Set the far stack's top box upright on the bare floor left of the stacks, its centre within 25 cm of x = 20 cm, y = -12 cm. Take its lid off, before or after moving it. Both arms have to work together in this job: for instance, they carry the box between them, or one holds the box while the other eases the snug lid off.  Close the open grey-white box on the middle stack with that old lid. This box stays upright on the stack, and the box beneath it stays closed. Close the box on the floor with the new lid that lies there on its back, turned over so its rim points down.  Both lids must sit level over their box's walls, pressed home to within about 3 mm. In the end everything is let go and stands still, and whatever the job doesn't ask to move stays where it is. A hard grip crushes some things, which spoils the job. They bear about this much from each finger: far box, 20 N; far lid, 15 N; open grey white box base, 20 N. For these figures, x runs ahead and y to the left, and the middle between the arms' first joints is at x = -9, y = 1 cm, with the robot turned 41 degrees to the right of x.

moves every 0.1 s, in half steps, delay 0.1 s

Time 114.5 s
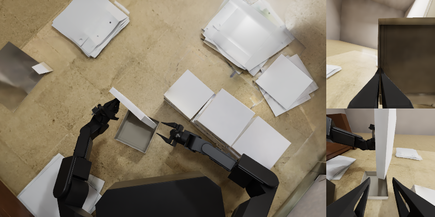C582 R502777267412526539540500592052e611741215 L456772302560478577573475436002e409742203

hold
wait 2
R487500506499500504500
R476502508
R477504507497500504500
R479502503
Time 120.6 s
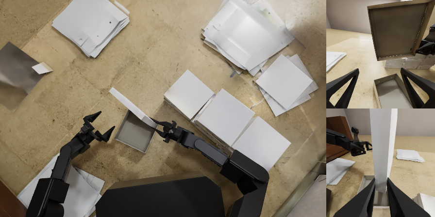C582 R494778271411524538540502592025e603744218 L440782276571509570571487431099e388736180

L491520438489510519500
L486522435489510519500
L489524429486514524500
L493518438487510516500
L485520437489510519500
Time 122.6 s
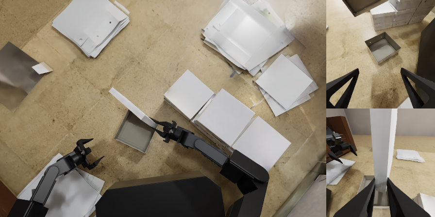C582 R494778271411524538540502592025e603744218 L427797241563565544556501417099e374719164

L504506476
L505504483
L504502484
L504502484
L504502484
L504504486
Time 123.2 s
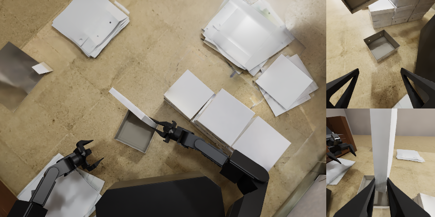C582 R494778271411524538540502592025e603744218 L427797239562566542555501417099e373719164

L502504490
L503500494
hold
hold
hold
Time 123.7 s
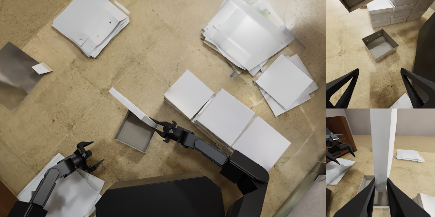C582 R494778271411524538540502592025e603744219 L427798238562567541555500416099e373718163

hold
R500506502502500498490e498500500
R501524504505502491490e493500505
R501550508511502481490e486500510
R500572510516500472490e479498517
R505584519523502467490e472496524
R509590522532500462490e465494527
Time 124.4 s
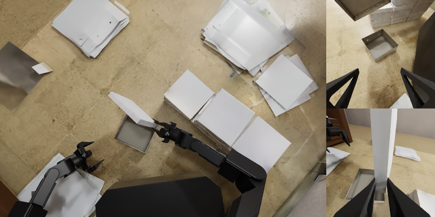C582 R494789271415532542539485591025e600744221 L427798238562567541555500416099e373718163

R511594518537494457490e461494528
R513590520543490456490e459494530
R515578523549486457490e455492531
R515568521553480458490e455490531
R512556516555474460490e453490529
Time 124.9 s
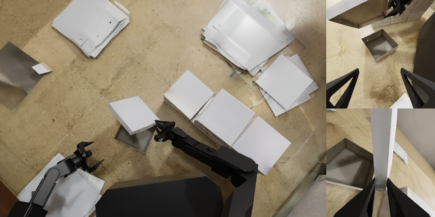C582 R496809275425542551517438576025e590744227 L427798238562567541555500416099e373718163

R506546511554470464490e453488529
R501534506554466468490e455488527
R500526502551464471490e458488524
R500522498544464476490e462488520
R501518496538466478490e467488517
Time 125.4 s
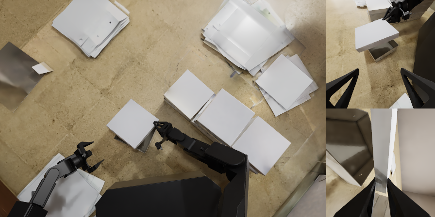C582 R495818274420538547478409536025e579742233 L427798238562567541555500416099e373718163

R503514496531472483490e474490514
R502508498522478489490e480492511
R504506503513488492490e489494506
R505500509507496495490e495494505
R502496510
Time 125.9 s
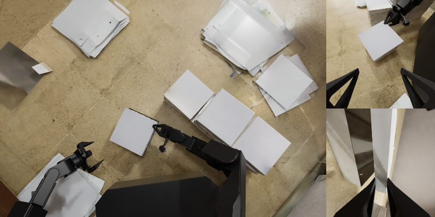C582 R495821271416538538463408511025e574741235 L427798238562567541555500416099e373718163

R502494510
R501496508
R501496508
R501496506
R501498504
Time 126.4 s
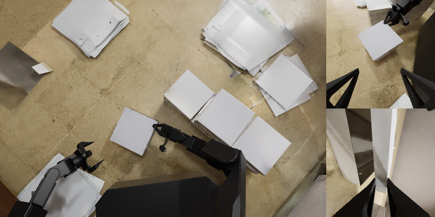C582 R495821272416538538463408510025e574740236 L427798238562567541555500416099e373718163

hold
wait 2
R500506500
R500512500
R500516500
R501520496
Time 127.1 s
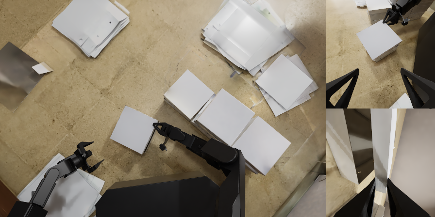C582 R495821274416538538463408509025e573740236 L427798238562567541555500416099e373718163

R504524490
R504528488e499526482
R502522490e502522484
R501518496495504503490
R498514498
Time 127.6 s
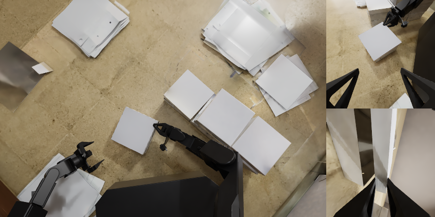C582 R495824273415538537462408508025e572743234 L427798238562567541555500416099e373718163

R500514498
R501510494
R501508494
R499506494
R499506494
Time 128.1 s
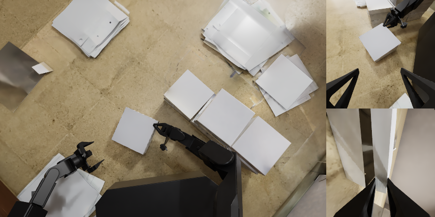C582 R495826273415539537462408508024e571745233 L427798238562567541555500416099e373718163

R499506494
R499504494
hold
hold
hold
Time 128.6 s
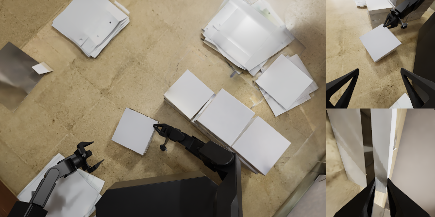C582 R495827272416538537462408510024e571745233 L427798238562567541555500416099e373718163

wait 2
R504498503
R505498505500502500490
R509496507
R511496510500504498490
R509496509
R505496505
R507498505502502500490
R509500509
R509502507500504500490
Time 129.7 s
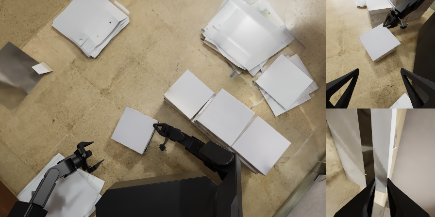C582 R495826273416538539463408510024e571745233 L427798238562567541555500416099e373718163

R507504505
R510506504
R511506506502504498490
R513508508
R513508508
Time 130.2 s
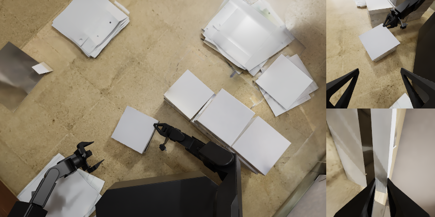C582 R496827273417538541464408511024e571746232 L427798238562567541555500416099e373718163

R513508508500502498490
R509506507
R507506505500504498490
R505508505
R503506505
